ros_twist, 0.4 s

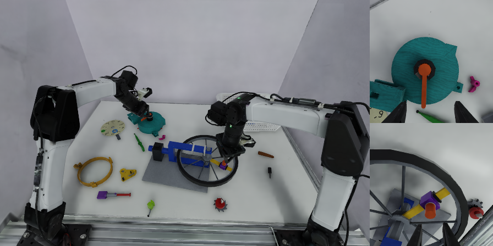R 250 -151 122, 0 1 -100, -94 -35 0, 25. L 511 216 122, 40 -29 -87, -55 -83 2, 50. Camera -174 11 666, 75 0 -66, 2 -100 2

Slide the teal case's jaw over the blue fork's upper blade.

right_twist: {linear: {x: 0.000, y: 0.000, z: 0.000}, angular: {x: 0.00, y: 0.00, z: 0.00}}
right_gripper: {position: 0.024}
left_twist: {linear: {x: 0.019, y: -0.010, z: -0.030}, angular: {x: 0.01, y: 0.01, z: 0.01}}
left_gripper: {position: 0.050}
